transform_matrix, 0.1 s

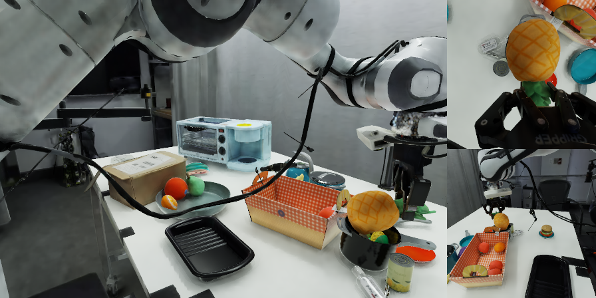R 730 -178 131, -2 0 -100, 80 61 -1, 48. Camera 91 -381 421, 59 77 -25, 79 -61 -2
matrix: -0.606 0.795 -0.016 0.730 0.795 0.606 0.003 -0.178 0.012 -0.011 -1.000 0.131; gripper: 0.048

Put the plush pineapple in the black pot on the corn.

matrix: -0.604 0.797 -0.012 0.733 0.796 0.605 0.013 -0.178 0.018 -0.001 -1.000 0.122; gripper: 0.008
